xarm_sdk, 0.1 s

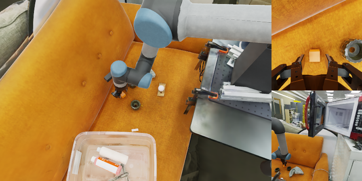R 564 130 39, 1 -4 -100, -40 -92 3, 44. Camera 317 577 1102, 15 -41 -90, -94 -34 0
arm.set_servo_cartesian([563.9, 130.4, 38.7, 178.1, -1.7, -23.4])
arm.set_gripper_position(439)

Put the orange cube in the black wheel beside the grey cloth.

arm.set_servo_cartesian([566.1, 129.9, 30.7, 178.2, -1.9, -23.4])
arm.set_gripper_position(438)
